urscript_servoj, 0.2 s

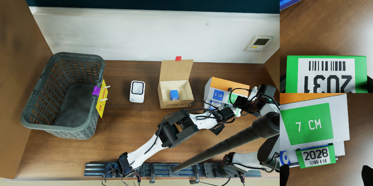R joints -26 81 53 -33 0 2, 313 -400 139, 45 -21 -87, -43 -90 0, 89. L joints -66 131 98 -29 -7 -18, 245 -239 45, 30 -37 -88, -71 -70 6, 77. Camera -119 211 940, 54 -3 -84, 0 -100 4
servoj([-0.4555, 1.4192, 0.9305, -0.5738, 0.0019, 0.0345]) # right
rq_move(27) # right
servoj([-1.1574, 2.2927, 1.7146, -0.5030, -0.1224, -0.3135]) # left
rq_move(58) # left

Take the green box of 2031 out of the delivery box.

servoj([-1.1674, 2.3205, 1.6998, -0.4765, -0.1900, -0.3284]) # left
rq_move(73) # left
